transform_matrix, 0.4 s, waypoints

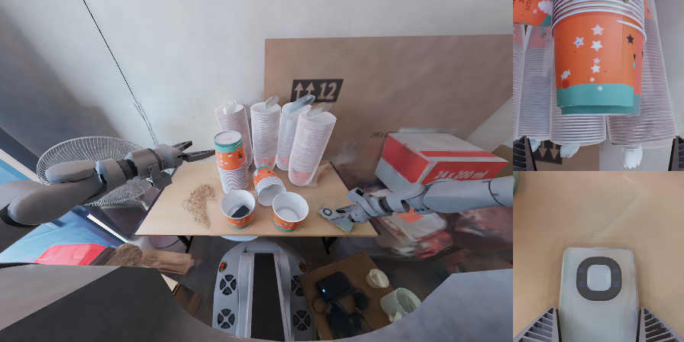R 291 -375 33, 33 33 -89, 72 -69 1, 69. L 383 258 392, 84 -48 -26, 50 87 1, 119. Base. Camera -110 22 708, 74 2 -67, 1 -100 -1
right matrix: 0.609 0.723 0.325 0.291 0.645 -0.690 0.327 -0.375 0.461 0.011 -0.887 0.033; gripper: 0.069
left matrix: -0.221 0.499 0.838 0.383 0.140 0.866 -0.479 0.258 -0.965 0.012 -0.261 0.392; gripper: 0.119
base: 0.000 0.000 0.000

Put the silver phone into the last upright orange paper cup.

right matrix: 0.510 0.860 -0.003 0.330 0.794 -0.469 0.387 -0.321 0.332 -0.200 -0.922 0.176; gripper: 0.060
left matrix: -0.221 0.499 0.838 0.383 0.139 0.867 -0.479 0.258 -0.965 0.011 -0.261 0.392; gripper: 0.120
base: 0.000 0.000 0.001
